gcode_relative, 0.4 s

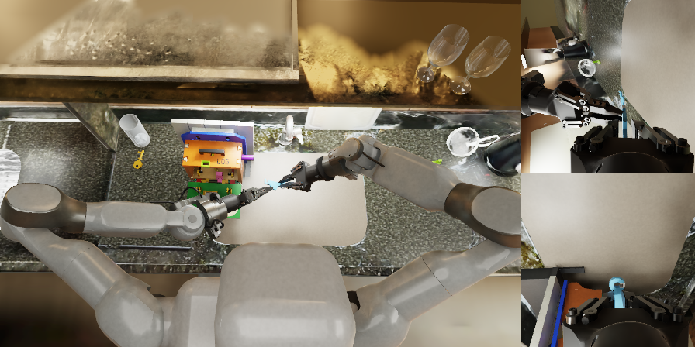R 390 -79 155, -1 65 -76, -100 1 3, 13. L 369 -41 164, 43 -81 -40, -3 43 -90, 21. Camera 50 -5 1217, 33 -1 -94, 1 -100 1

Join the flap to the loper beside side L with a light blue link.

T1 G91 G1 X0.0 Y0.0 Z0.0 A0.0 B0.0 C0.0 S0.0
T2 G91 G1 X3.2 Y-6.1 Z-3.5 A0.0 B0.5 C0.4 S19.4
